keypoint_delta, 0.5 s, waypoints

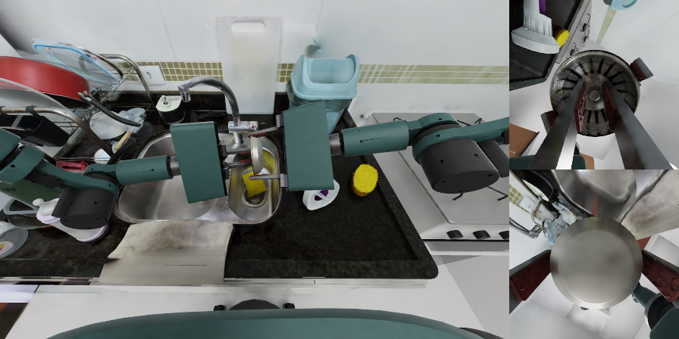R 2 264 246, -91 37 17, 5 50 -86, 81. L -4 266 249, 97 5 23, -7 -86 50, 16. Base. Head 0 52. Camera 512, 0 78 62, 100 0 0

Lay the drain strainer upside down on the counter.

R505497501502521466499480536 L496496499499493504500505497 B500500500 E500499
